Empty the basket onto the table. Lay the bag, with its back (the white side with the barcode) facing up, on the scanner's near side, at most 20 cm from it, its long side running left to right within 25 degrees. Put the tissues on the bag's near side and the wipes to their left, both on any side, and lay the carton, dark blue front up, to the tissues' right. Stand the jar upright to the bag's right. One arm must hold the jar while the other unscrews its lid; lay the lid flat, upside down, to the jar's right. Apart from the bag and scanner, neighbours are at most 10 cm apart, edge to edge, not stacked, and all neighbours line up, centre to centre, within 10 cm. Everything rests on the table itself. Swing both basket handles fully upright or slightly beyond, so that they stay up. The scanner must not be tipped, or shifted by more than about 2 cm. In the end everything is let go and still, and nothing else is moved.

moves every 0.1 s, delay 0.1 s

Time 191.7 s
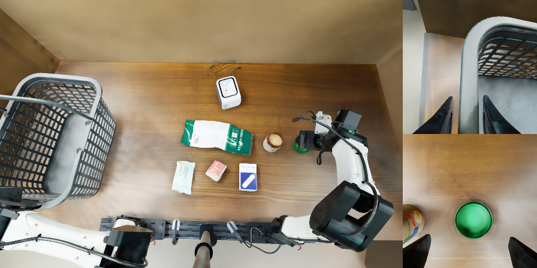C570 R599705318503595532599501490089 L358658257432570523511479597029

L500500500500501500494
L500500500500501500494
L500500500499500500494
L500501500499500500494
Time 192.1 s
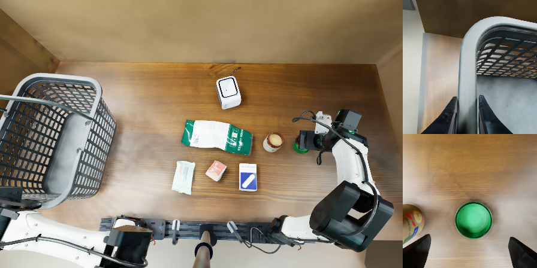C570 R599705318503595532599501490089 L358658258433570524512478597021

L500500499499500500495
L499501499499500500495
L500500499499500500507
L500501500
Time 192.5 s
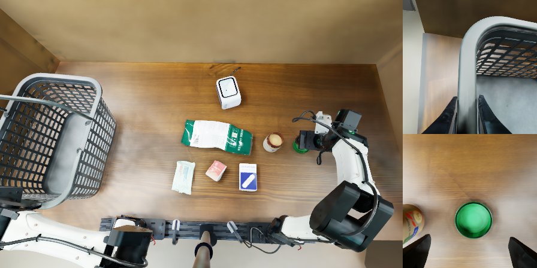C570 R599705318503595532599501490089 L358658258433570524512479597020

L500500499
L499500499
L499496499497499500500
L500492499494499500500
L499488498491499501500
L498485498490499501500
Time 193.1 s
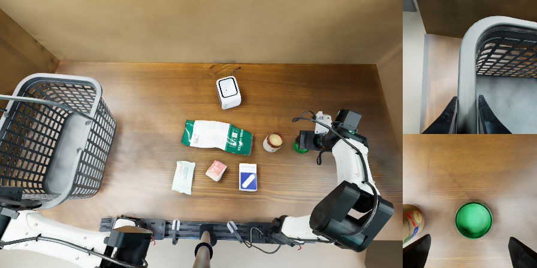C570 R599705318503595532599501490089 L358657258432570522512482598020

L497485499489499501500
L497484499489499501500
L497484499489499501500
L497483500489499501500
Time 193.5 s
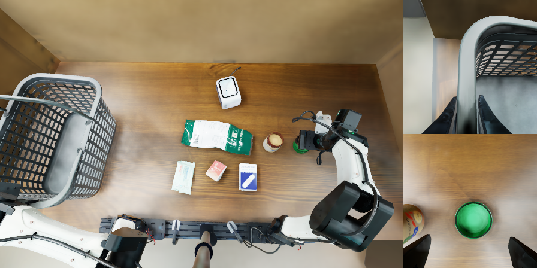C570 R599705318503595532599501490089 L358653258432572514513493599020

L497480501487499502500
L497478502485499502500
L497477503484499502500
L497476503484499503500
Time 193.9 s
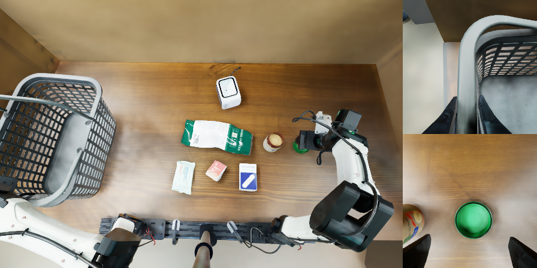C570 R599705318503595532599501490089 L358647259431572504513507599020

L497483502489499502500
L497489500493499502500
L497493499497499502500
L497494498
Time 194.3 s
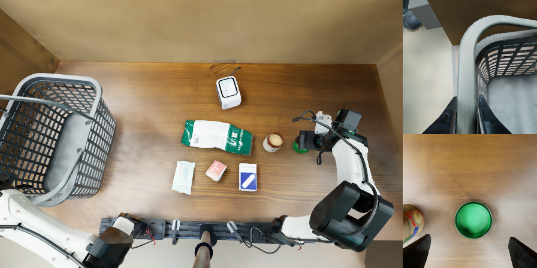C570 R599705318503595532599501490089 L359643260430571497513517598020

L497494498
L497494498
L497495498
L498496498
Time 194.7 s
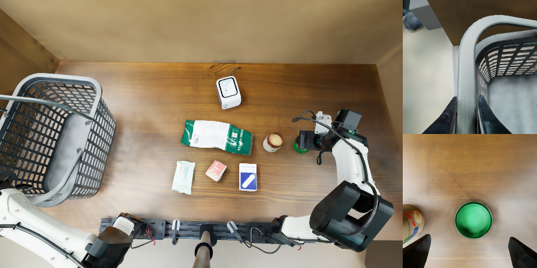C570 R599705318503595532599501490089 L358643260430571496513519597020

L498496499
L499497499
L499497499
L500498500
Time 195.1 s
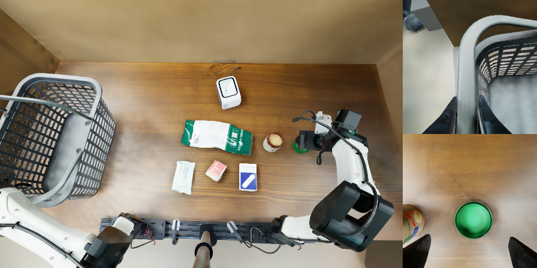C570 R599705318503595532599501490089 L358643260429571495514520597020

L500498500
L500498500
L500498500
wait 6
L500498499501500500521
L500499499501500500521
L500503501500501499512
L501507502
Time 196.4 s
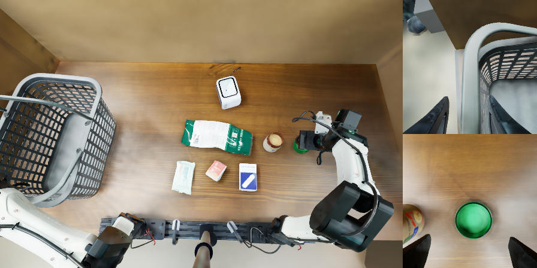C570 R599705318503595532599501490089 L357640260428569495512520597040

L502507502500501497500
L502507502500501497500
L501509503507502496500
L501510504513502494500
L502511506518502493500
L503510510522503493500
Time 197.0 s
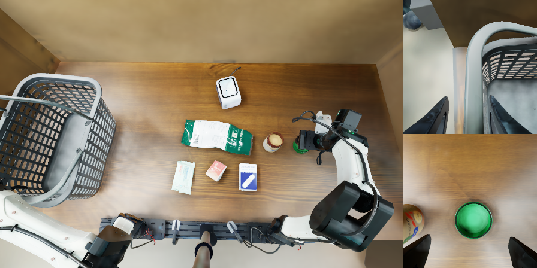C570 R599705318503595532599501490089 L357642258430571498511513599041

L504509512524504493500
L504508514525505493500
L505508516525505493500
L505508516525506493500
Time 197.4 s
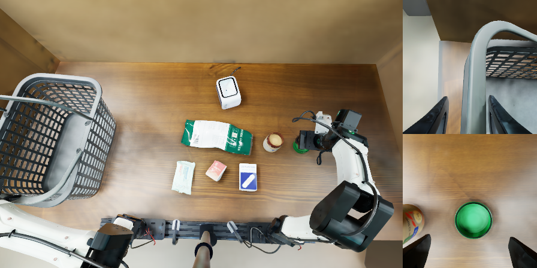C570 R599705318503595532599501490089 L356644258434574512509492599041

L506507516525506493500
L506506516525505494500
L506500519526505495500
L507494521527505495500
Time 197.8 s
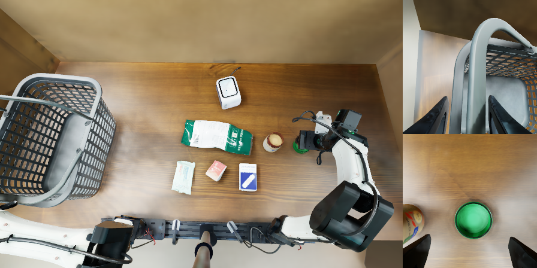C570 R599705318503595532599501490089 L356646259439574529508469595041

L507484524523505497500
L507477526519504499500
L506467528513503501500
L505460529510502502500
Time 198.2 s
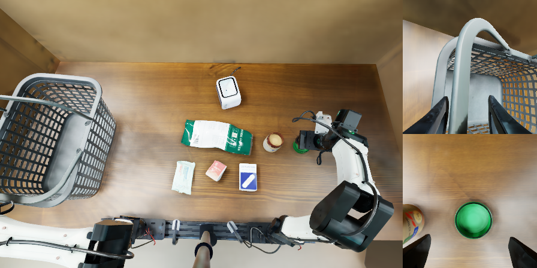C570 R599705318503595532599501490089 L357643264441568543507451587041

L505461534507501502500
L504465537504500501500
L504470540501499501500
L502473540499497501500
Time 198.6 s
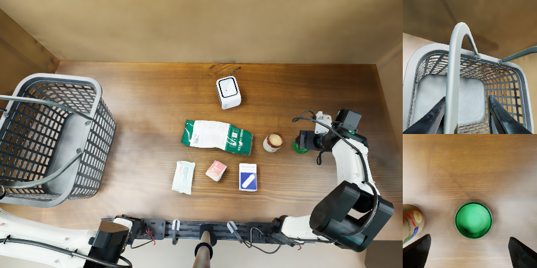C570 R599705318503595532599501490089 L359629274439563548511447584041

L501479539497495501500
L500484537496494501500
L499490526497495501500
L498494522497495501500
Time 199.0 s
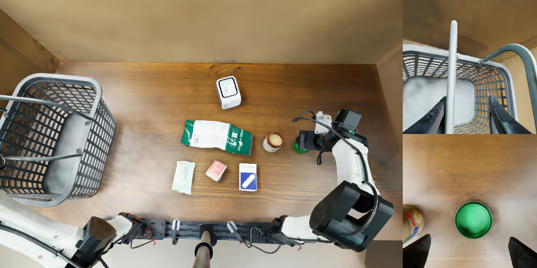C570 R599705318503595532599501490089 L361621288438562547513449585041

L499496521496495502500
L499496523496497502500
L499498517497497501500
L499499514497497501500
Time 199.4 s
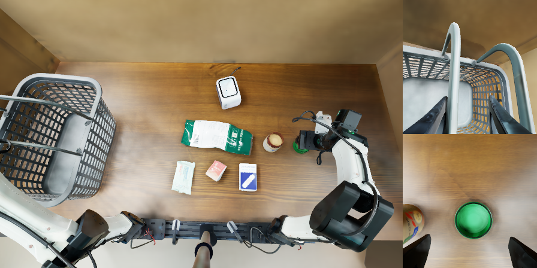C570 R599705318503595532599501490089 L362619295435563543512452587041

L500499513498498501500
L500499513
L500500511498499501500
L501500512
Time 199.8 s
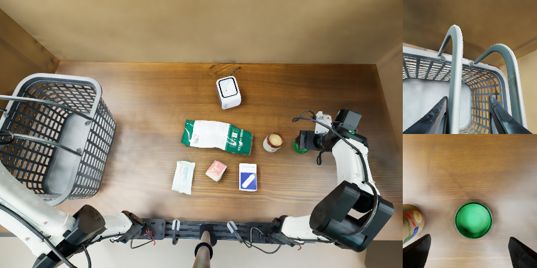C570 R599705318503595532599501490089 L362619299433562541510453588041

L501501512
L501501512498500501500
L501501509
L501501507
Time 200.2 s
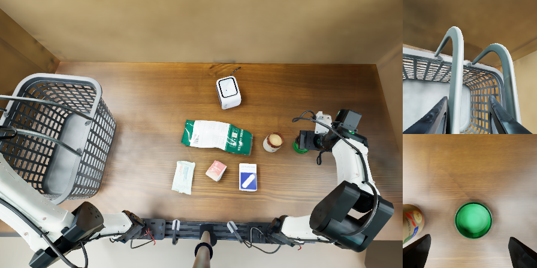C570 R599705318503595532599501490089 L362619301432562540510454588041

L501501505
L501501505
L501501505
L501501504
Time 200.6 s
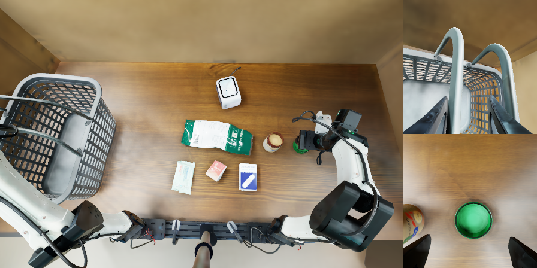C570 R599705318503595532599501490089 L362618302432562539510455589041

L501501503
L501501502
hold
hold
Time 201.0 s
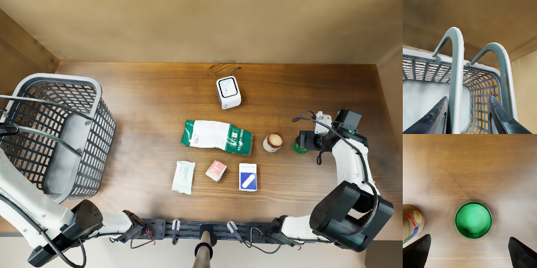C570 R599705318503595532599501490089 L362619303432562539511455589041

hold
L508493494
L516486487
L525474481
L530467477
L519475484502499502500
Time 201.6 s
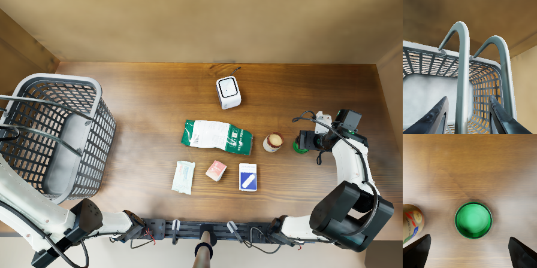C570 R599705318503595532599501490089 L369614298434564539511457590041

L505488494502498502500
L497501500
L497505501
L498503499
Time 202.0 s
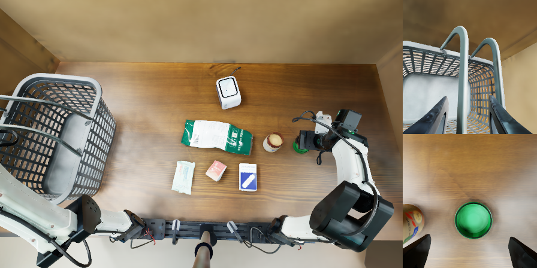C570 R599705318503595532599501490089 L373609295433562541511454588041

L499501498
L499501499
hold
hold
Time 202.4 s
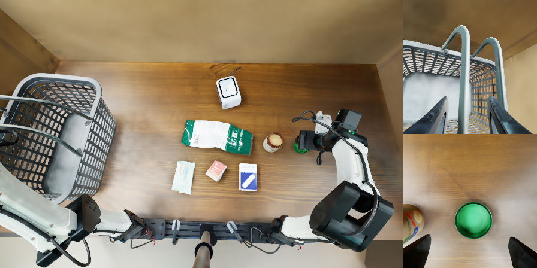C570 R599705318503595532599501490089 L372609295433563539511455589041

hold
hold
hold
hold
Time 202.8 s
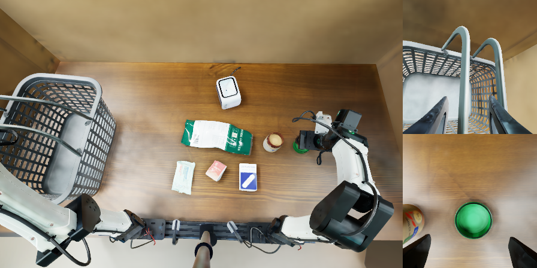C570 R599705318503595532599501490089 L372609295432562539510455589041

hold
hold
hold
hold
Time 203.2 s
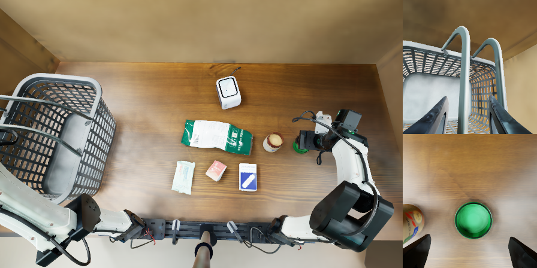C570 R599705318503595532599501490089 L372609295432562539510455589041

hold
hold
hold
hold
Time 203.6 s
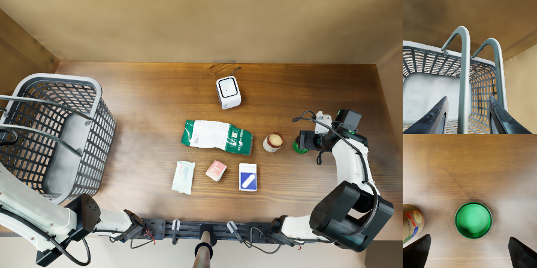C570 R599705318503595532599501490089 L372609295432562539510455589041

hold
hold
hold
hold
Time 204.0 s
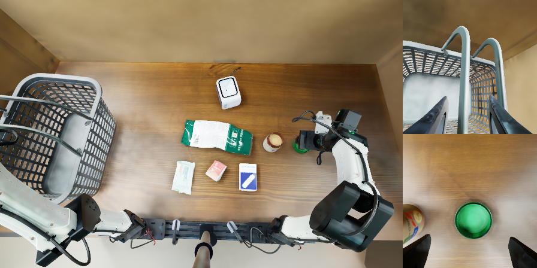C570 R599705318503595532599501490089 L372609295432562539510455589041

done
